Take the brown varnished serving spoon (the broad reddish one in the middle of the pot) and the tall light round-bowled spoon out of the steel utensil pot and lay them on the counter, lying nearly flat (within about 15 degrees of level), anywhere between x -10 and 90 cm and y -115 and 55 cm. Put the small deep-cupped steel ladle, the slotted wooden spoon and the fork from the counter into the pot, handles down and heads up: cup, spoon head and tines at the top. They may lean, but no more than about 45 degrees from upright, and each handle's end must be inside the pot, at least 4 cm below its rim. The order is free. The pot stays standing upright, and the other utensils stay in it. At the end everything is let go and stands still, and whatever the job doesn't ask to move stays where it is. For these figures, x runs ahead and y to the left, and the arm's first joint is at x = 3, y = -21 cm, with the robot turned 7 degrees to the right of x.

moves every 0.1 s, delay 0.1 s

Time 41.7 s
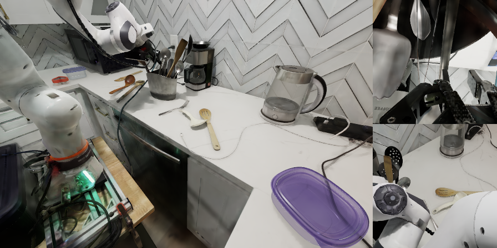C535 R458557489533574559412500548028e393473354

hold
hold
hold
hold
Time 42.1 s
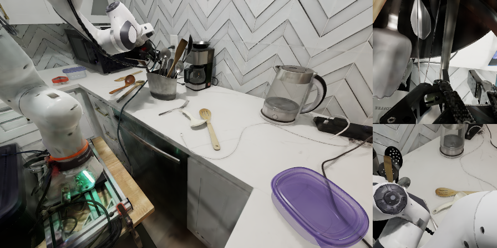C535 R458557489533574559412500548028e393473354

hold
hold
hold
hold
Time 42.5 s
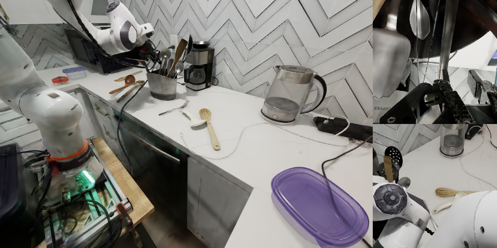C535 R458557489532574559412500548028e393473354

R497492495
R494484490
R489470478
R486459465498500501500
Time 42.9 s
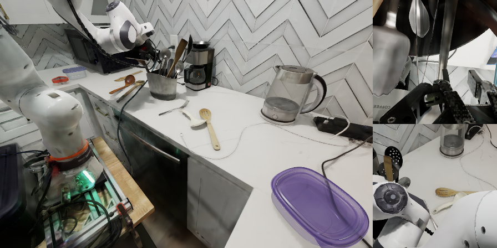C535 R457554489532573561412499547028e392473350

R491463448494499502500
R497471434491497504500
R510490420487494506500
R520506412484492507500
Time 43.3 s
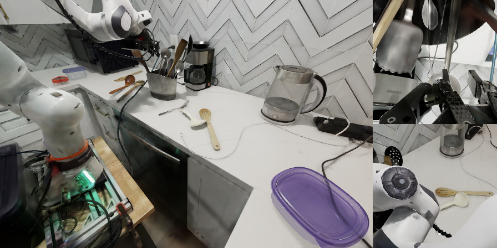C535 R459544477529577556411501545028e390475338

R527516409482490508506
R529520410481489509506
R530521414481488509506
R532520418480488509500
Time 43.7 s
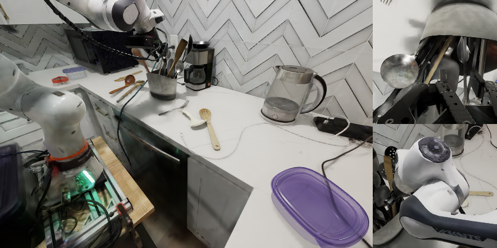C535 R472550451519588543407502536034e392477327

R537519423479488509500
R542519426478489508500
R549521428476489506500
R556524428474489505500
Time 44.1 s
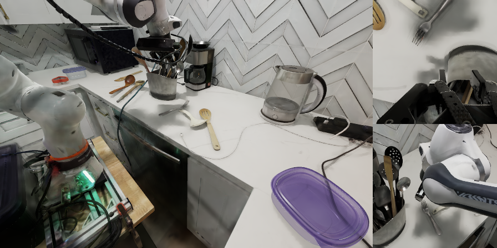C535 R483556429506596529403499524036e395478326

R560528428472489504500
R563529427471489503500
R563531427470489502500
R563533427470489502500
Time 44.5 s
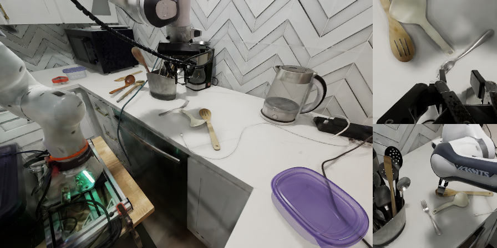C535 R500565410501600508401500511036e402476337

R562535426471490501500
R561536425471490501500
R558535427472491500500
R556534431474491500500
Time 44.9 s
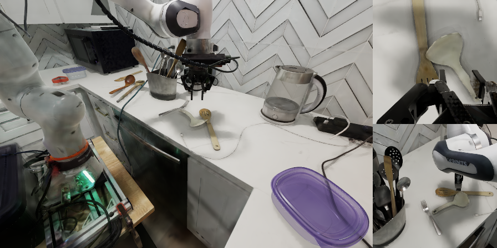C535 R516576392500599486400500500036e410476354

R547536444479493499500
R538538455483495499500
R525533470488497499500
R516528481492499499500
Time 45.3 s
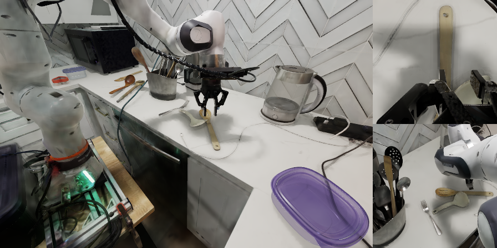C535 R527587379502595469400500492036e417479368

R509516488496501500500
R506507492
R504501493
R503498494
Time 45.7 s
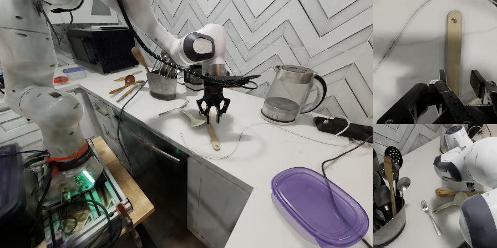C535 R529592378502594466400499491036e419481374

R502498494
R501499495
R500499496
R499500498
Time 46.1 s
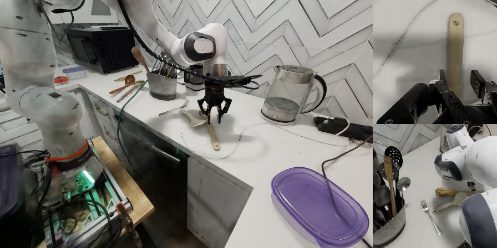C535 R530591377502594466400500492036e420481374

hold
R498499501
R498499501
R498499501
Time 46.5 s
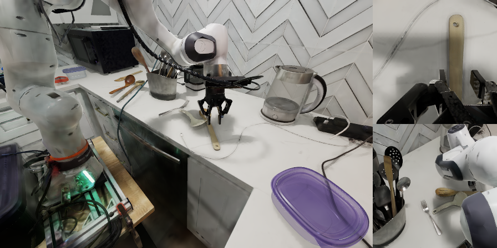C535 R530592376502594466400499492036e420481374

R498499500
R498499500
R498499500
R498499500
R498499500
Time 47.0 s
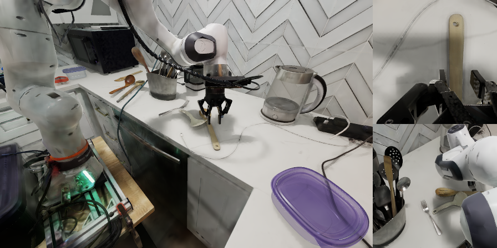C535 R530591377502594466400500493036e420481374

R498499500
hold
hold
R498500499
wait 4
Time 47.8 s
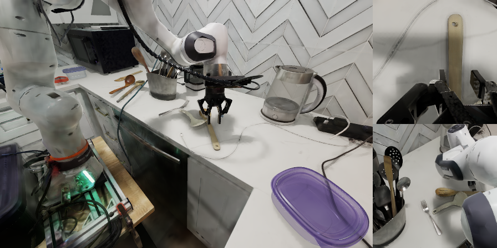C535 R529591377502594466400499493036e420481373

hold
R498509503500499499500
R497517507500498499500
R498525507
R502529505
R506530502
R508529500
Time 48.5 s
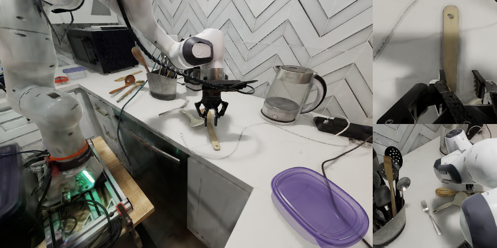C535 R526597379501594466400498491036e420482374

R510523499
R511516499
R511511499
R511508499
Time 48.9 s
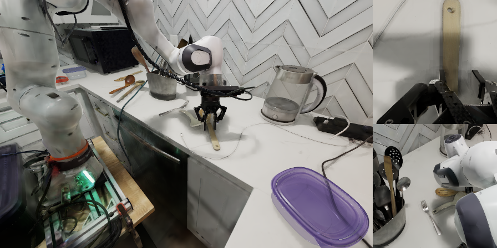C535 R526601378501594466400498492036e421483376

R511507499500500498492
R510507500500500498492
R509507499500499499489
R505507499500499499495
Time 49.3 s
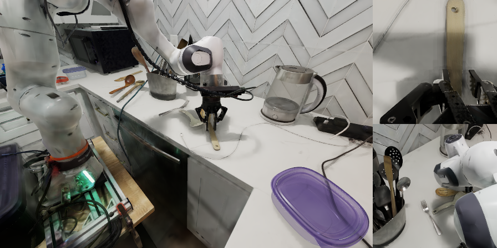C535 R528601378503594467400500492026e422483377

R503507499499499500475
R501507499499499501479
R501507499499499501479
R501507499499499501480
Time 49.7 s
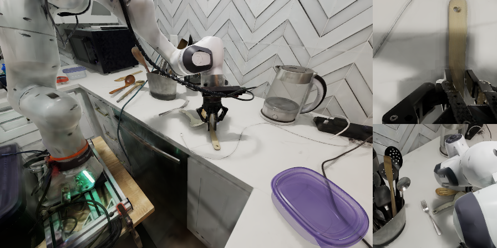C535 R528601379503594467400501492021e422483377

R501507499
R500508498499499501481
R499508498499499501486
R499508498499499501491
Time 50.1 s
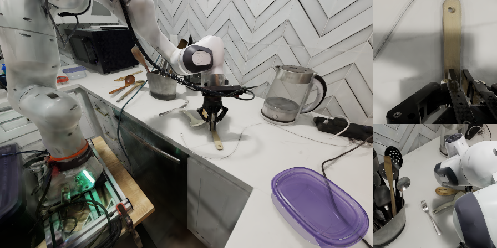C535 R529601379504594467400501492005e422483377

R500500500500500500500
hold
hold
hold
R501497500501500500514
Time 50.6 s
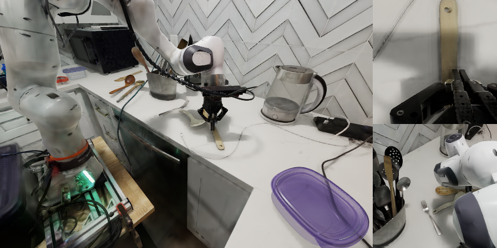C535 R529601379504594467400501492001e422483377

R501494501501500500513
R503493502504499501525
R506491503506497501515
R507492504508496502521
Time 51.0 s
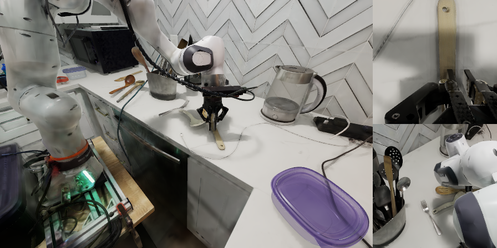C535 R529601379503595469400501492023e422483377

R509492504508496501513
R507494504506497501506
R506496503504497500500
R504500503502498500500
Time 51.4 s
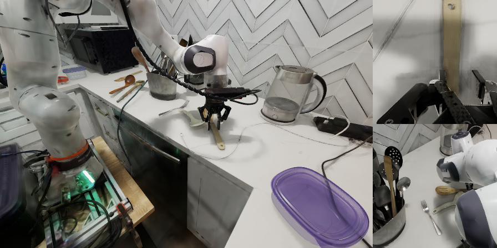C535 R531601379502597475400500491036e423483376

R504503503
R503505503
R503506502
R503504501
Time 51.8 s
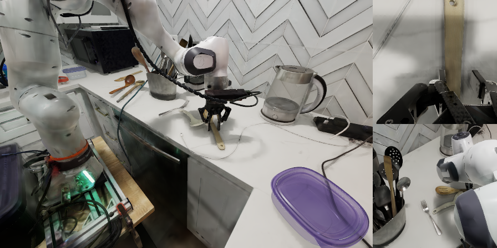C535 R531603380502597476400500491036e424484377

R503502501
R502500501
R502500501
R502500501
R502500501
R502500501
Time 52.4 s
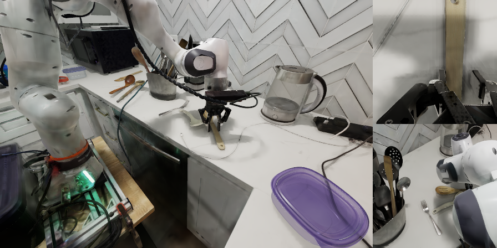C535 R531603380502597476400499490036e424484377

R502500500
R502500500
R502500500
R502500500
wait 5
